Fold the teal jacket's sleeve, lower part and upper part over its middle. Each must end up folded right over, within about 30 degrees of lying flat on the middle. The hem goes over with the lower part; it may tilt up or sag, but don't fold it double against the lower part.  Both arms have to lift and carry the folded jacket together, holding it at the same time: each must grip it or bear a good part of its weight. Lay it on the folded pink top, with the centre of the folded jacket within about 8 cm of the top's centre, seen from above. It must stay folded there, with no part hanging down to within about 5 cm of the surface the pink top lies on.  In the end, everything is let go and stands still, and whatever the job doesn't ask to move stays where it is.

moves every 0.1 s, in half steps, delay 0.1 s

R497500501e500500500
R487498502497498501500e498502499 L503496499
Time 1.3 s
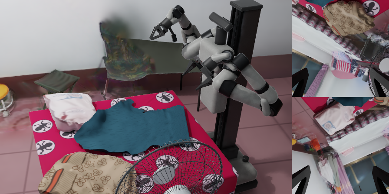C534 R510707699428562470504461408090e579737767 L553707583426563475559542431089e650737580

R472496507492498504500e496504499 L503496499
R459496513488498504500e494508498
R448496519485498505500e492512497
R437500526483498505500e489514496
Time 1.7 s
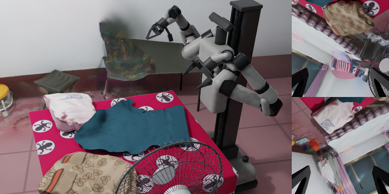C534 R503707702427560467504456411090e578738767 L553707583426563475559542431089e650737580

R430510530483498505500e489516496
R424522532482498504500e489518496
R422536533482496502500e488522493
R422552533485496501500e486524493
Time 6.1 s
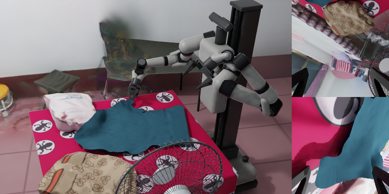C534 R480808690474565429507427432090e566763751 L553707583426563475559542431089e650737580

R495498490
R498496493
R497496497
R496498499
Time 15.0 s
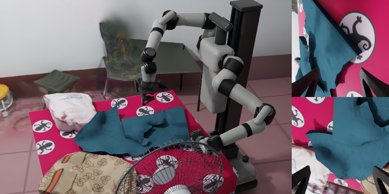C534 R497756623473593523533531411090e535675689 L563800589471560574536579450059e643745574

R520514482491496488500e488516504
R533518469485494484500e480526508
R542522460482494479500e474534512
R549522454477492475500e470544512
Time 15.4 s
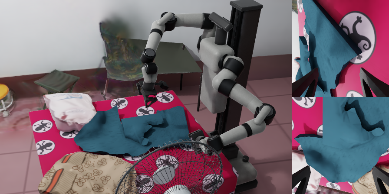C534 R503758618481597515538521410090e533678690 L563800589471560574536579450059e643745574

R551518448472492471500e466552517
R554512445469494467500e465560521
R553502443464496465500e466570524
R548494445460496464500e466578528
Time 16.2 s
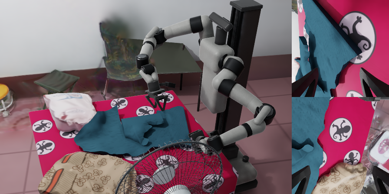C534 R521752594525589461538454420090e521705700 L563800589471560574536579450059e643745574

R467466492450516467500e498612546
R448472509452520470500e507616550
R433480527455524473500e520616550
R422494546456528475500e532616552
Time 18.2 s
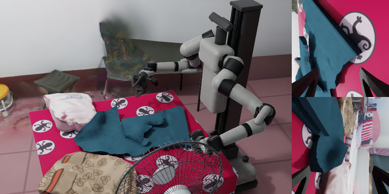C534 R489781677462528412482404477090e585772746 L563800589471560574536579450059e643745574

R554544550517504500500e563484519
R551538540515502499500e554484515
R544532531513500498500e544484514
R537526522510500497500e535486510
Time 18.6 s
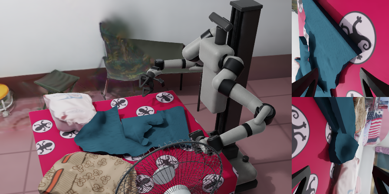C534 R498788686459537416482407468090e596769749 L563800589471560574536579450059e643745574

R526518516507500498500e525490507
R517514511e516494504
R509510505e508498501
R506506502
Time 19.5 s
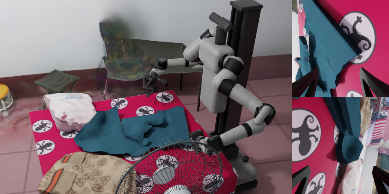C534 R503791689460540418482408464090e601768751 L563800589471560574536579450059e643745574

R501504503
hold
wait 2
L497518501
L495538502
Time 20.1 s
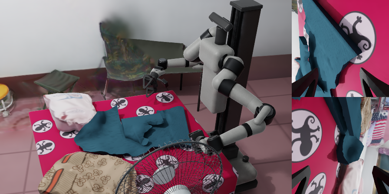C534 R503791689460540418482408464090e601768750 L563800589471561574535578449059e643745574

L490542511
Re503518475 L487538512
Re505522470 L486524516
R493496502 L488512517e496496494
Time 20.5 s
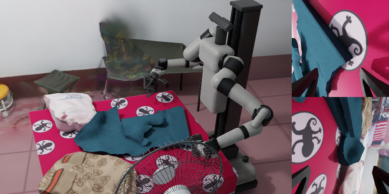C534 R504792689461541418482409463090e602769749 L562808591472561574535578449059e641747574

L489504524e499492496
L495502532
Re502520471 L495502537
Re502524467 L495502537
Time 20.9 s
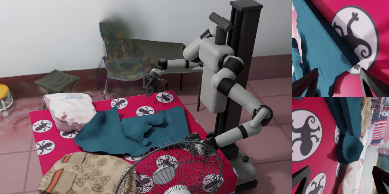C534 R503792689460541418482409463090e602770747 L560809595470561573535578449059e641747574

R498496499 L498502529
L497500525
L501492515
Re501516473 L505484510504504501500
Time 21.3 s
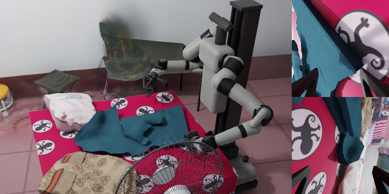C534 R503791689460541418482409464090e602772744 L559809600470561573535578449060e641747574

Re501518468 L506474507503504499500
L504464506504504495500e498468482
L501462504507496481500e488448470
L498466499509486469500
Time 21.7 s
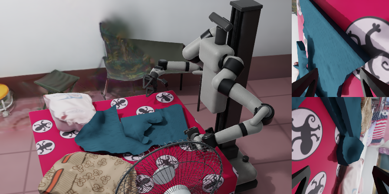C534 R503791689459541418482409464090e602774741 L559803601473560576537579451060e641743572

Re500514477 L492470493510482465500
Re500514472 L491476495510482465500
L489478494509480465500
L486478493508476467500e516512510
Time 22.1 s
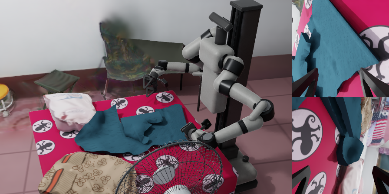C534 R503791689460541418482409464090e602776739 L557796600477560577559571462060e639735568

L486482491510476467500e520518514
L480476491511474470500
Re498512476 L474474490510476472500
Re498512476 L476476491510476472500
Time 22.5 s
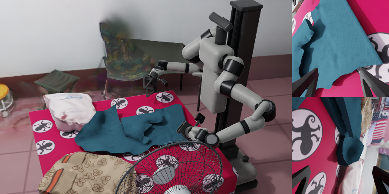C534 R503791689460541418482409463090e601776738 L552791598478561576580556478060e641736570

L476484491511476470500e509518510
L474482490513476471500e505520508
L467478486512476473500
L467478486510476474500
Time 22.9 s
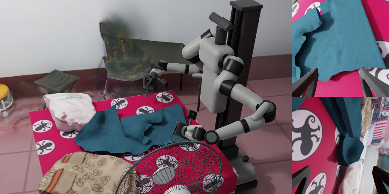C534 R503791689460541418481409464090e601777736 L547789596478561576593538497060e642738570

L468484488510478472500
Re498508482 L470488489511478470500
Re498508482 L466490488509478469500e474484484
L468496488511478470500e470478483
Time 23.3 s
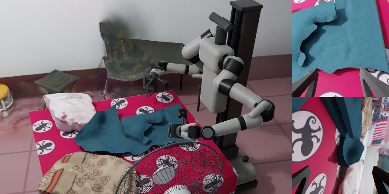C534 R503792689460541418481409464090e601778734 L540786592477561576597517516060e638734568

L466492488510478472500
L463492484510476474500
L466500483508476471500
L466504481508476471500e406372472
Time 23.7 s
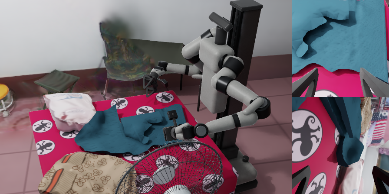C534 R503791689460540418481409464090e601778734 L534786591477559577594494532060e630726564

L468508478503478469500
L472518483507480469500
L483530489510478465500
L481530487509476465500
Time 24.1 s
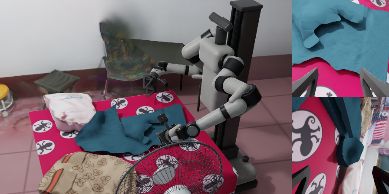C534 R503791689460541418482409464090e601778733 L527788587477560577584473546060e614709561

R508508495500502500474 L478526490510476467500
R519518490499502502474 L475524487509476469500
R530530481497502503487e529516443 L487510465504486482500
R536536477493504502500 L498492442502496494500
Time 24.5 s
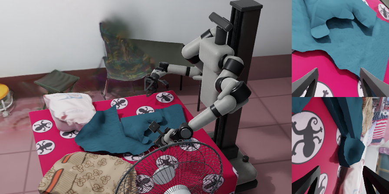C534 R505794688459540418482409464062e603779729 L523792584478560577568453557060e604706562

R528526481493504502500 L498486446e486488503
R528524481495504502500 L493480449e481484506
R530526477495504502500 L494474453
R527524478493504502500e529500462 L488472451
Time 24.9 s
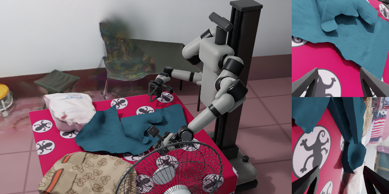C534 R511800684456537418483407467063e608782718 L522789574478560577567452557060e601704563

R523518477495504502500e530496477 L492480469
R521514478 L492484482
R516512478497504501500 L493486489
R512510483 L495488490e485486505
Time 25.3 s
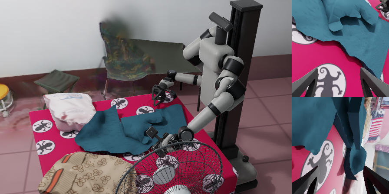C534 R515804680454535418483406470063e612782711 L520785567478561576567453557060e599703563

R512506483496502501500e523492506 L497490490e483484506
R511504487e523492523 L498492493
R512508490 L497494497
R511508487500498500500 L499496497
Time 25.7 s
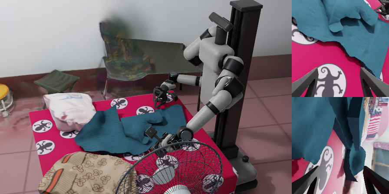C534 R517805677452532418483405473063e615781709 L520784567478561576567452557060e597702564

R511506487 L499496497
R509504488499502502500e516494508 L499496497
R505502491e514494509
R506502496 Le492492504
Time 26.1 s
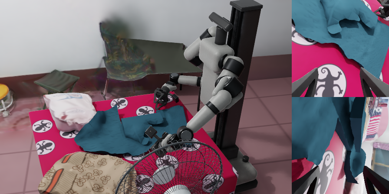C534 R518806674452531418484405473063e617780709 L520784567477560577567452557060e596702564

Le492492504
hold
R504500499 L497496501
hold
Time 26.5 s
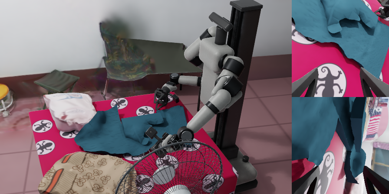C534 R518806674452531418484405473063e618780709 L520784566477560577567452557060e596701564

hold
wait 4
L500502500e500500500
L501504496497502503500e503500499
L505508493492504504500e508502496
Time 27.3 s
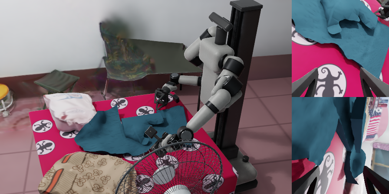C534 R519806674452531418484405473063e618780710 L519784566477560577567453557060e596701564

L509514488487504506500e512504496
L509518482486504510500e517508494
L509518482483506511500e522510493
L512522479480508514500e524512492
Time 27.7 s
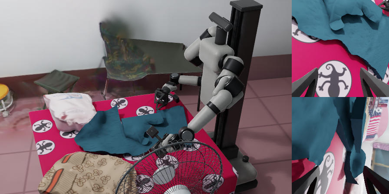C534 R519806674452531418484405473063e618780710 L521786564477565573572461558060e598701564

L512522479479510516500e526514493
L508518477478512520500e529514491
L508518477477512523500e532518493
L504514482476514525500e535518492
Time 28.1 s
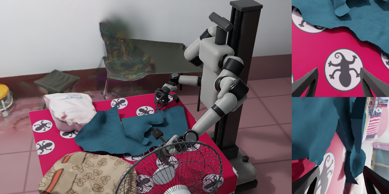C534 R519806674452531418484405473063e618780710 L523791560475573564580478556060e603704562

L504512484475516527500e534520493
L500510487476518530500e536522494
L502506490476518532500e538526495
L502504494477520534500e542526496
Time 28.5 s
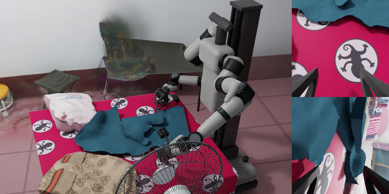C534 R519806674452531418484405473063e618780710 L524793556468578554589504546060e609707561

L506504502479522535500e541530498
L504500508479522535500e541530498
L506498517481524536500e542532501
L508492520484526539500e542534502
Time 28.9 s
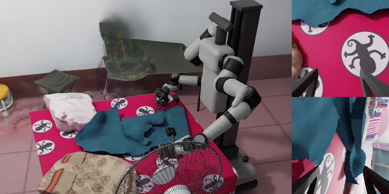C534 R519806674452531418484405473063e618780710 L526794558459578548591531528060e617713561

L510488525484526539500e539534504
L516492531487528536500e540534506
L520492537490530535500e538538507
L529500536488528532500e539540510
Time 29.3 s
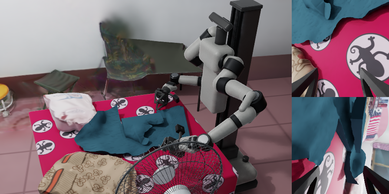C534 R519806674452531418484405473063e618780710 L528792564450571550583556503060e624719561

L534502540491528531500e538540512
L531494543493530530500e534538512
L536498541495528526500e531538514
L548514543495528519500e532538516
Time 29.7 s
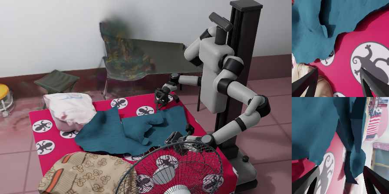C534 R519806674452531418484405473063e618780710 L534790572447563556567572481060e631726564

L559530543497528514500e532542516
L561534542498528510500e529542515
L555526535496526511500e530546517
L550518531498524512500e534554523
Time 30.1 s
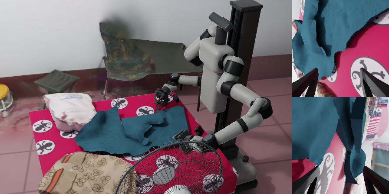C534 R519806674452531418484405473063e618780710 L543793580453560565552578466060e635731566

L550516527499522508500e533562527
L546516525499520504500e531568531
L527504525498520512500e524568532
L509490516496516516500e511540521
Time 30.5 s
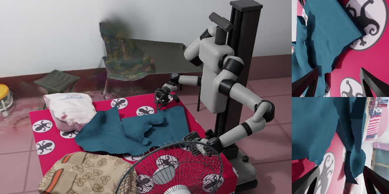C534 R519806674452531418484405473063e618780710 L556799586463560571545579458060e640738570

L521502506495512507500e512522515
L527510512499512502500e511522517
L526510510500508500500e509522516
L519508507499506502500e508518514
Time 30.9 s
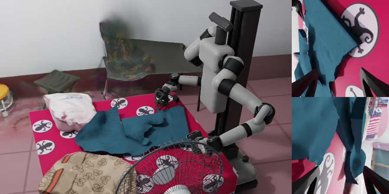C534 R519806674452531418484405473063e618780710 L561800587468560573538579452060e642743573

L514508507499506502500e507514511
L511506504e504510508
L507502505e502506505
L503500503e501504503
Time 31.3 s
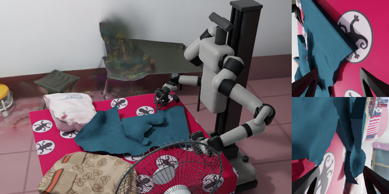C534 R519806674452531418484405473063e618780710 L563801588470561574536579450060e643746574

hold
hold
hold
hold
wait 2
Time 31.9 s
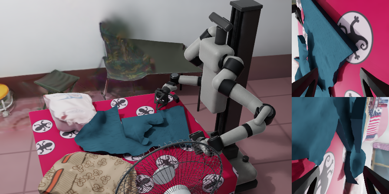C534 R519806674452531418484405473063e618780710 L564801588470560574535579450060e643746575

hold
R497500509 L495512507509494503521
R492498521 L489526513518488509521
R486496538 L486530520520484509511
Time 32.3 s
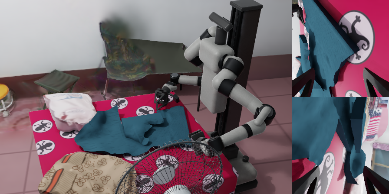C534 R518806675452531418484405473063e618780711 L563802589467557576535582454074e644748576

R480496548 L484524522518484509500
R480496550e478500547 L486514520511492506500
R482496543e480498548 L493512514
R486500531 L493504506
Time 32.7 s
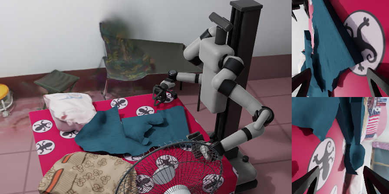C534 R516805683453531418484405473063e615780717 L561806594459547578534587465080e644753580

R487498525 L492502516
R487494525 L492504523
R491496520 L494502521
R495496509 L498504518
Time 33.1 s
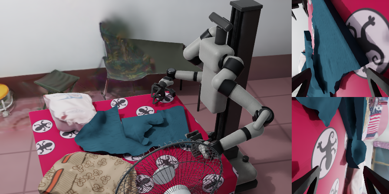C534 R514805688452532418484405473063e613780721 L560806596459548578533587464080e644753580

R499496504e499496515 L496502518
R499498504e499496515 L496502518
L496502518
L496502518
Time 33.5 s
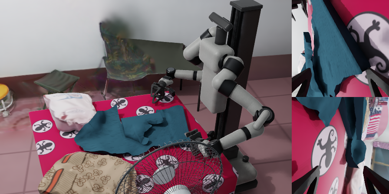C534 R513805689452532418484405473063e612779723 L559807599459548577534587464080e645754581

L494502517
L496500511
L498500506
L499500504
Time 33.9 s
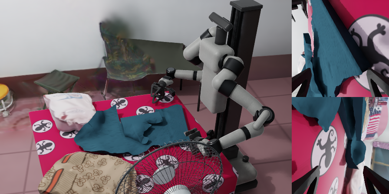C534 R513805689452531418484405473063e612779723 L559807601459548578534587464080e645754581

L499500504
L499500504
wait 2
L498500499
L499500496
L501504492
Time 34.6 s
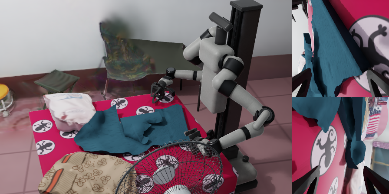C534 R513805689452531418484405473063e612779723 L559807601459548578534587464080e645754581

L502506490
L499504491
L502504494
L503502497
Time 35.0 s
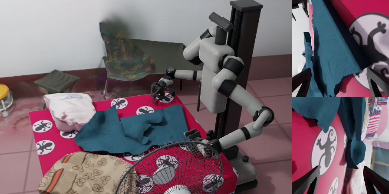C534 R513805689452531418484405473063e612779723 L559807600458547578533588465080e645754581

L503502497
L501502496
L501502496
L501502496
hold
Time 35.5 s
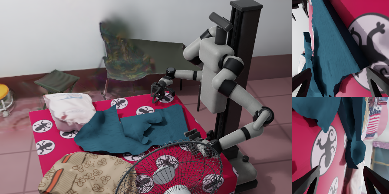C534 R513805689452531418484405473063e612779723 L559807600459547578534587465080e645754581

hold
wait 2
L504502499
L508502501
L511504504
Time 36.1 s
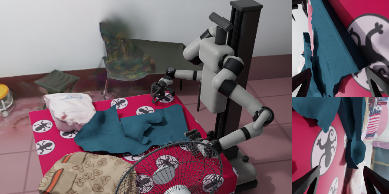C534 R513805689452531418484405473063e612779724 L559808600459547578534587465080e645754581

L514504503
L505500510
L496500516
L495500513
